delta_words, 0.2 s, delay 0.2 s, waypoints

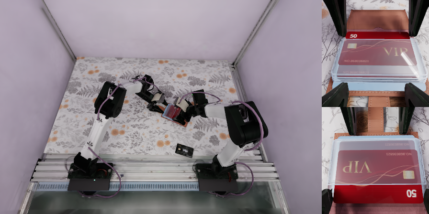R 132 826 429, -60 76 27, 43 2 90, 92. L 54 835 467, 81 45 -37, -41 -1 -91, 58. Camera 850, 4 87 49, 100 -4 0

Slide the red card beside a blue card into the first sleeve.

R up 20 near 2 tipaway 0 open 1 L tipaway 0 close 1
